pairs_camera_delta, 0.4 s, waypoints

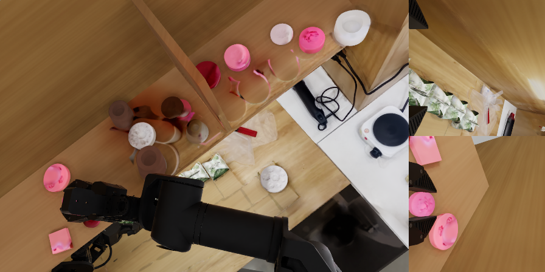R -318 152 909, -77 8 64, 11 -96 25, 37. L -220 196 1248, 48 -58 66, 88 38 -30, 108. Camera 1309, -21 -25 -94

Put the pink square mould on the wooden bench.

R: position x=+2 y=+7 z=-18 rotation rx=-0.9 ry=-0.3 rz=-3.1 grip=+35
